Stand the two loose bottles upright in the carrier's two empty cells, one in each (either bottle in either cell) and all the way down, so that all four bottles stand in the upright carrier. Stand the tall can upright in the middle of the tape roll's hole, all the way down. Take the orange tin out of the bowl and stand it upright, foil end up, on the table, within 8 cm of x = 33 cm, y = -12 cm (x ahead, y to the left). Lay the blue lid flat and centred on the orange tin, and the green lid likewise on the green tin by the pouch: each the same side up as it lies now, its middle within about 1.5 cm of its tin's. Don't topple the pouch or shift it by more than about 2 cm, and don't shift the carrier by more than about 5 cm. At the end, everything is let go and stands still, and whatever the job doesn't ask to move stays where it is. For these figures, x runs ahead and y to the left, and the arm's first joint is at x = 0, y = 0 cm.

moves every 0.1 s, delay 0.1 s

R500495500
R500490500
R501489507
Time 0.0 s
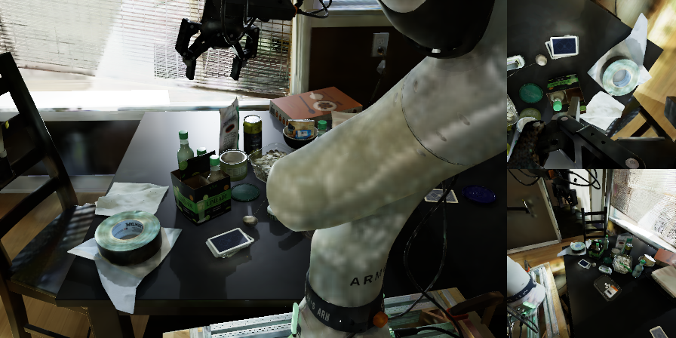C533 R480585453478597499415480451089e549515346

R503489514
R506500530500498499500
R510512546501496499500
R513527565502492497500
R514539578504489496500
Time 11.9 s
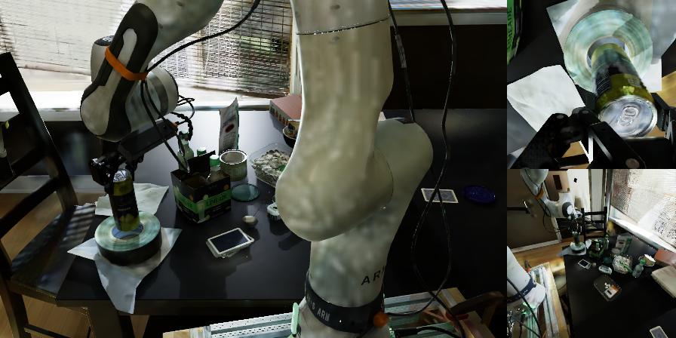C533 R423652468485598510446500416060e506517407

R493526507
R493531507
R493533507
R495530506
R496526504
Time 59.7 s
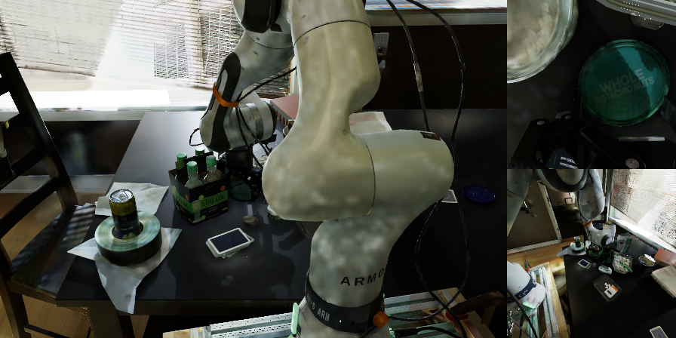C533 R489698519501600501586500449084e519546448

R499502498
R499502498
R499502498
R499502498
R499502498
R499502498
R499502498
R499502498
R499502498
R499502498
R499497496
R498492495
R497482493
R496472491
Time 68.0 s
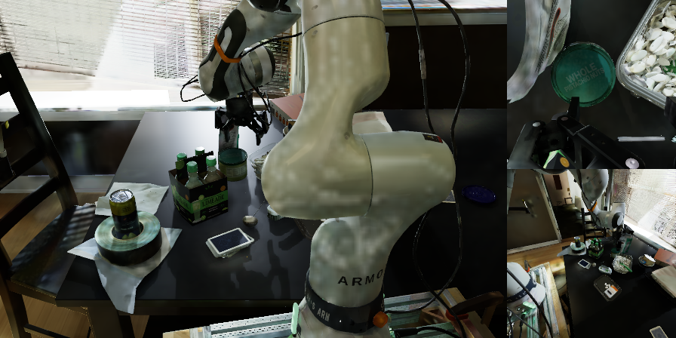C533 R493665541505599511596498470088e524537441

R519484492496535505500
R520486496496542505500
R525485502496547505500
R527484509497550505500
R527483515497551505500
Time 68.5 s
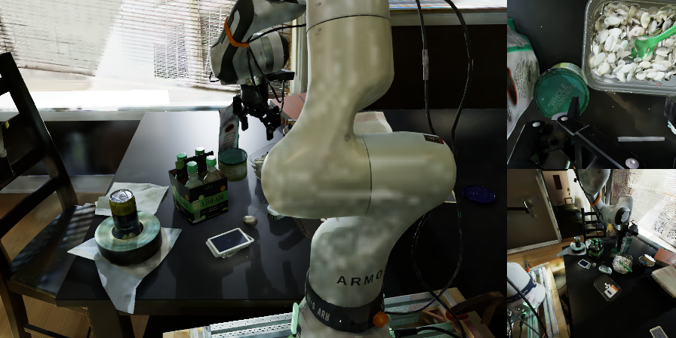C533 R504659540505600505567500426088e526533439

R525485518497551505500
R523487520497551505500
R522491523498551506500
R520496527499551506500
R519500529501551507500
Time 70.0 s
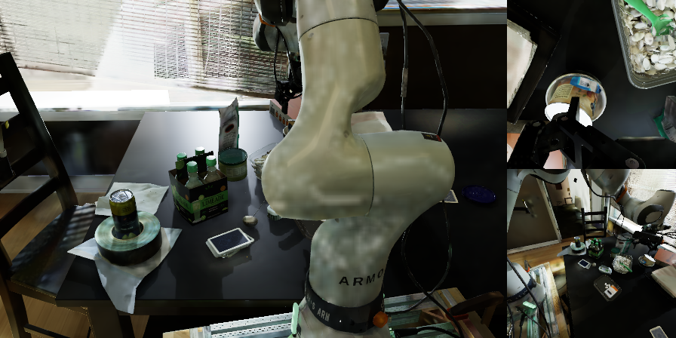C533 R531652564497599511410502457088e528542446

R507516534505528503500
R511520542506527503500
R512525545507526502500
R510529545508525502500
R506528538506519501500
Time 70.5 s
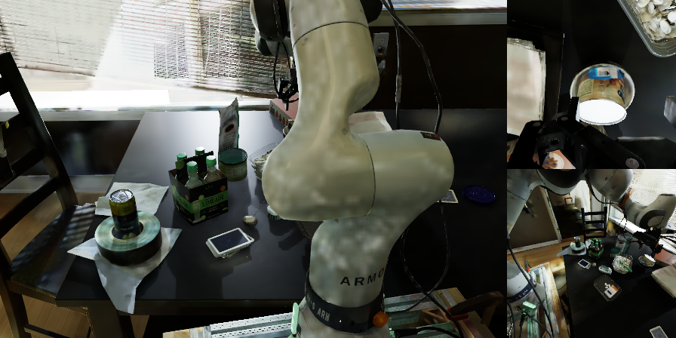C533 R535657574500599517400501495088e526550451

R502525531505514501500
R500522524504508501500
R500520520503505501500
R500515516503502501500
R500511513
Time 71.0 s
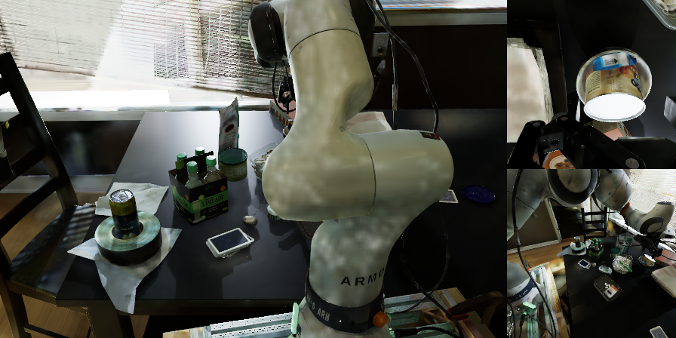C533 R536663580503598520400501506088e525558454

R500508511
R501507509
R501506508
R501507508
R501507507
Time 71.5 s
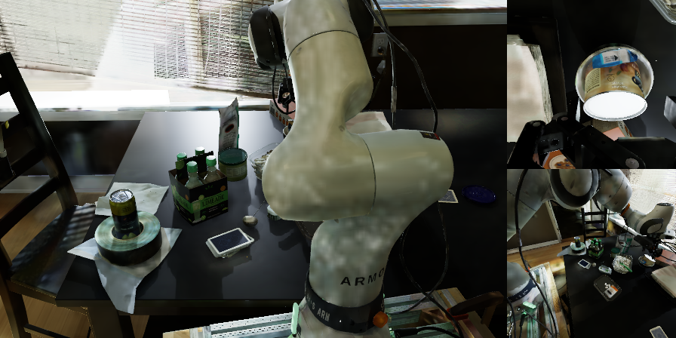C533 R536664581502598521400501507088e525559455

R500505505
R500503503
hold
hold
R501498500
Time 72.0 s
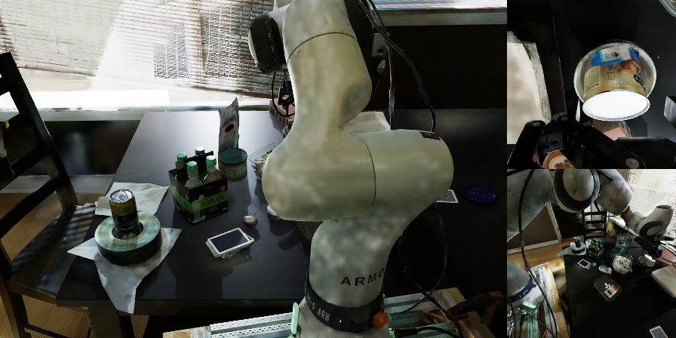C533 R536666583502598522400500508088e525562456

R501498499
hold
R500500498
R500500498
R500500498
R500500498
R500500498
R500500498
R499500498
R499500498
R499500498
R499500498
R499500498
R498505500499501501500
R497510502499503501500
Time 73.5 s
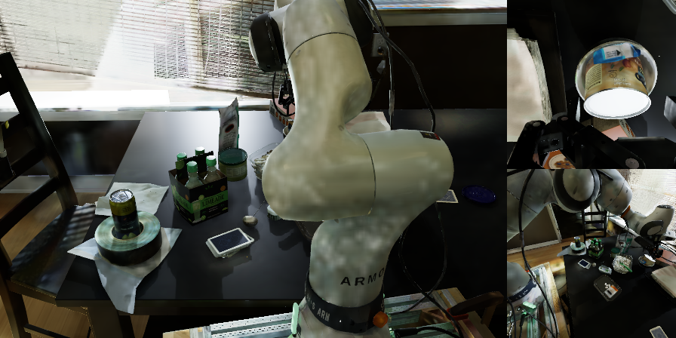C533 R536665583502598522400500507088e525563456

R497518505500504500500
R497524509500505500500
R498528512501504500500
R498529515501503500500
R500525517502503500500
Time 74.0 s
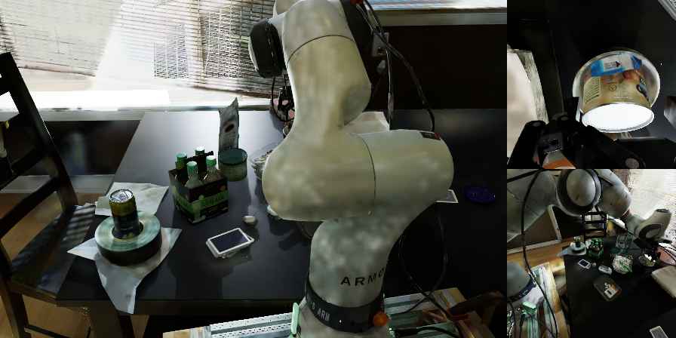C533 R536671582502598520400500509088e525566457

R501520520502503500500
R501514521502503500500
R500511522
R500509523
R500508523
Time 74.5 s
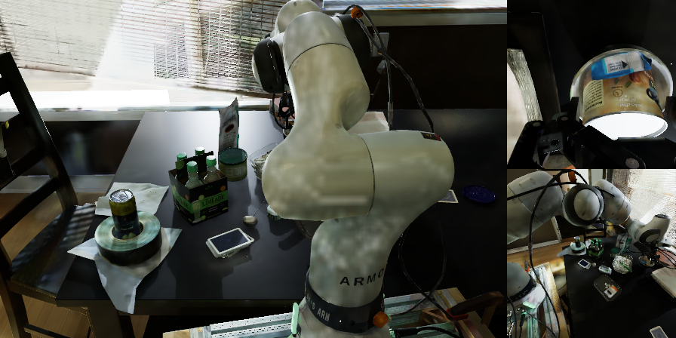C533 R536677586502598520400500510088e527575459

R500508522
R500508521
R500507517
R500505513
R499504510
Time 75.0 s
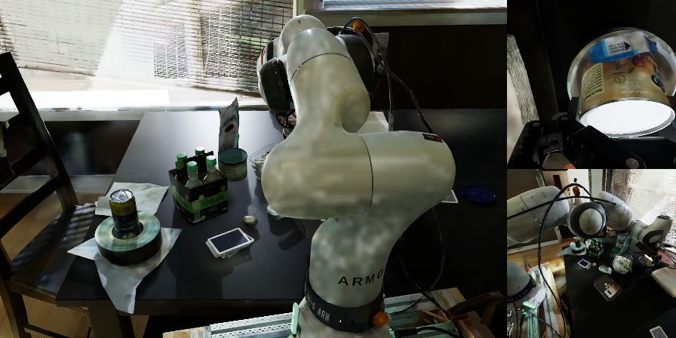C533 R536679590501598520400499510088e529584461

R499502508
R499501506
R500501505
R500501505
R501500504
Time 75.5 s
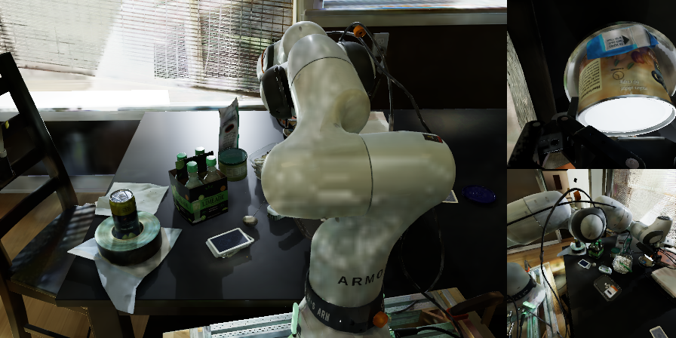C533 R536680592502598521401499511088e530588461

R501499503
hold
hold
hold
hold
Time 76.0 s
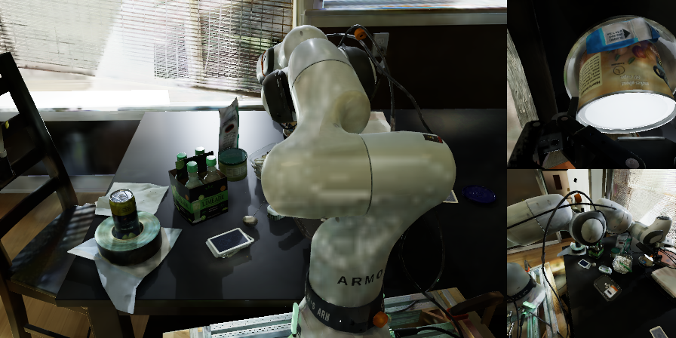C533 R536680593503598522401500512088e531590461

hold
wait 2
R500500499500499500460
R500500499500499500460
R500500499500499500460
R499500499500499500460
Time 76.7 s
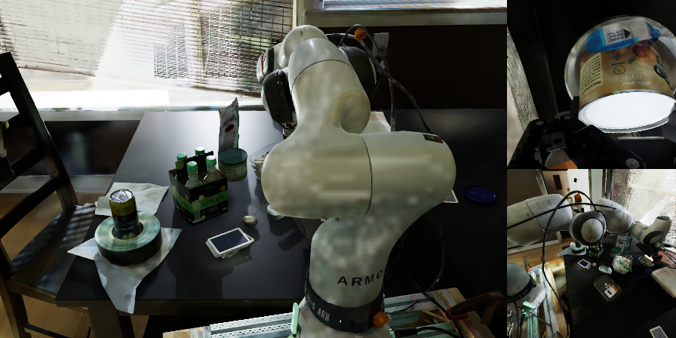C533 R536680593503598522401500512085e531590461

R499500499500499500460
R499500499500499500460
hold
hold
hold
hold
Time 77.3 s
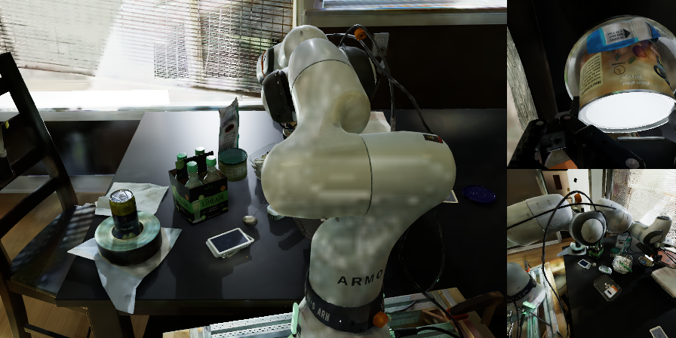C533 R536680593503598522401500511085e531590461

hold
hold
hold
hold
hold
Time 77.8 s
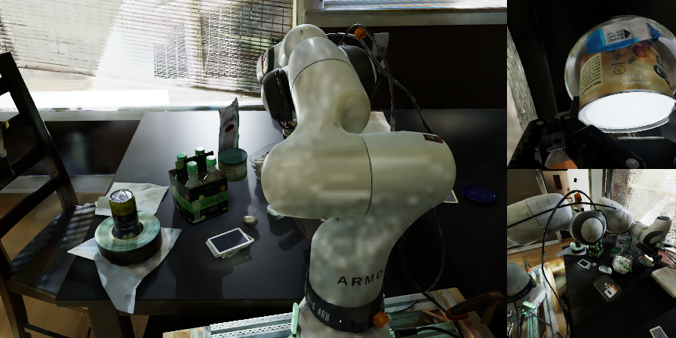C533 R536680593502598522401500511085e531589461

hold
hold
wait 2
R500494500
R500488501
R501477502
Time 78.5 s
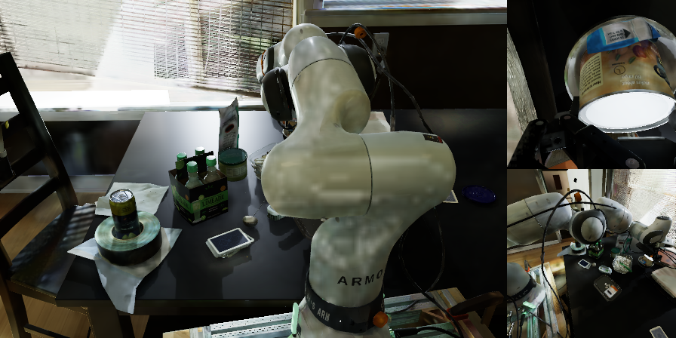C533 R536680592502598522401500511085e530588461

R501466504
R503456503
R504450500
R507451486
R508462483
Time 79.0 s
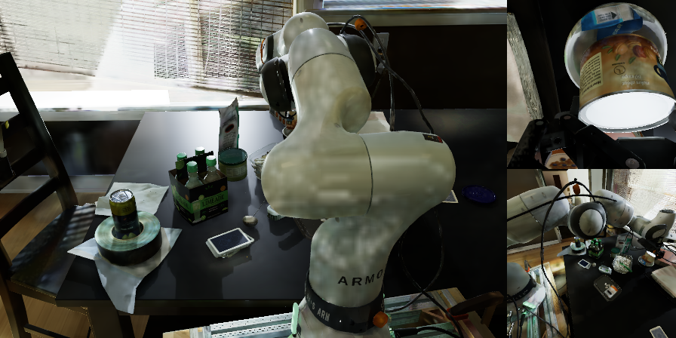C533 R535670594501597523401499511085e530582460

R511464469
R514469455501508497490
R514475454502510497490
R516476436503519495490
R519481419504525495490
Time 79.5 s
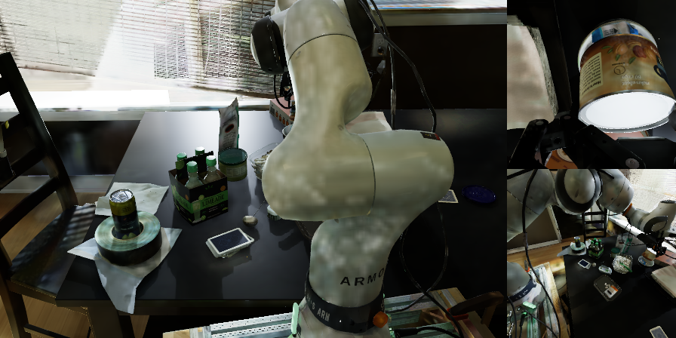C533 R538660585504597524401501515085e525561455

R522482407505529494490
R523490392504529495490
R527502379502529495490
R530511375501528496490
R530512378503528496490
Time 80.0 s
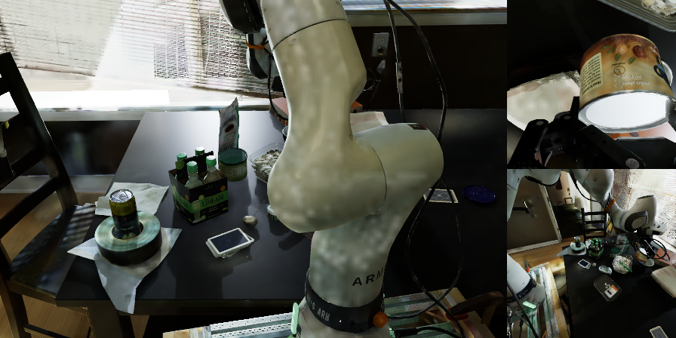C533 R542653559520594528410506544085e512538439

R525503393506526496490
R519493406509525496490
R516490415510525496490
R515490420510525496490
R516493424511525496490
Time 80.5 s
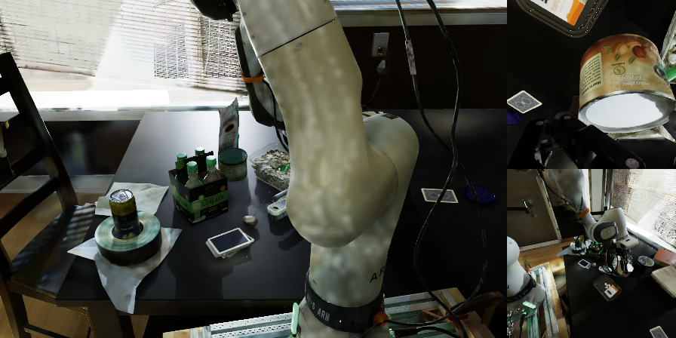C533 R551660516535591522429511570085e501527420

R517494428512525495490
R519496432513527494490
R521497435514528493490
R523500441515531490490
R524501446516534487490
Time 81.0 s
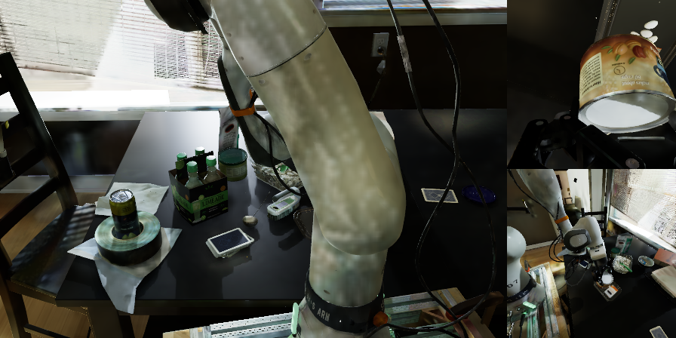C533 R556665479544589513456509589085e490525405

R523506458515525488490
R520511467512515490490
R515518486510507493490
R511523500508504495490
R507521515507503498490
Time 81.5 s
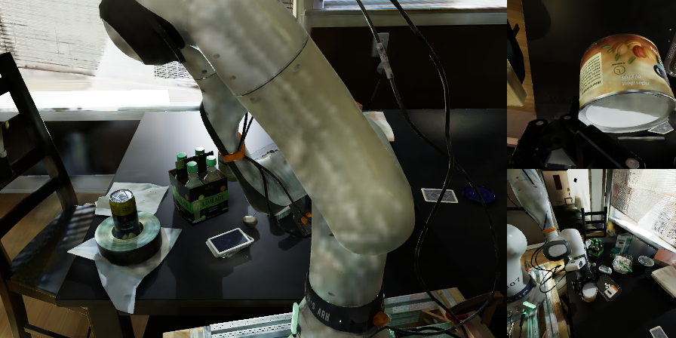C533 R562673454555583508478506597085e480532400

R505517523507503498490
R503509528507503499490
R501504530507502499490
R500501530507502499490
R500500529506502499490
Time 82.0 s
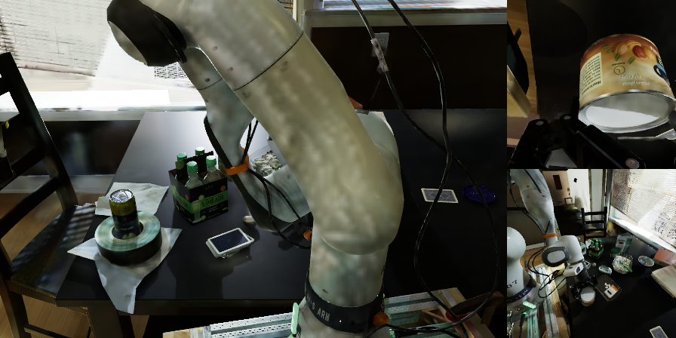C533 R563677452555583508479505598085e479535407

R500500528506502499490
R501500528506502499490
R501500525505502498490
R501500519504501498490
R501500511
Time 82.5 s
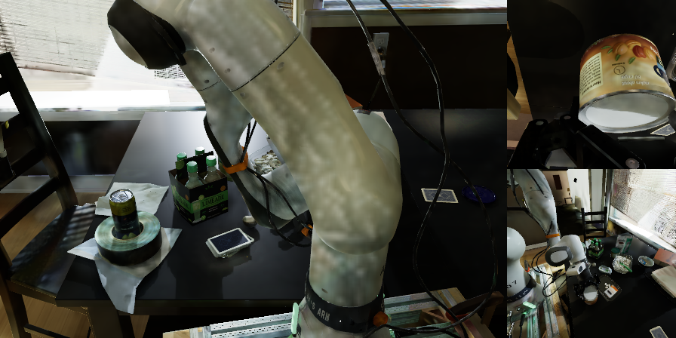C533 R563677459556582511481501598085e478537408

R500500504
hold
R499499497
R498499497
R498499497
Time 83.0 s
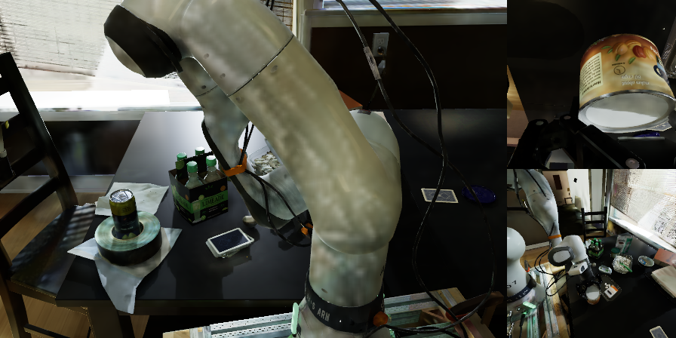C533 R563677460558581511481500598085e477539409

R498499497
R498499497
R498499497
R498499497
R498499498
R497499498
R497499499
R498499499
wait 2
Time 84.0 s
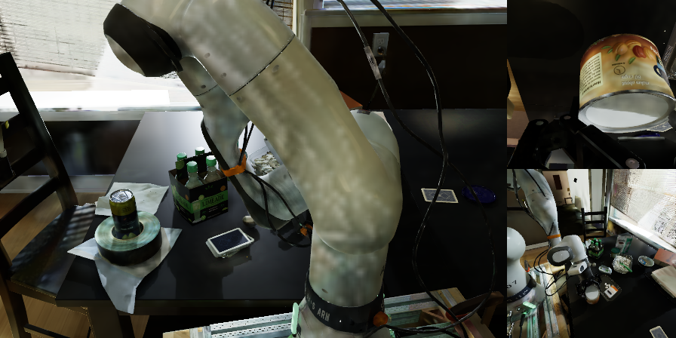C533 R563677459557581511480500598085e477539408

hold
R501499501
R501499501
R501500501
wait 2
R501505501
R501510501
R501517501
R501524502
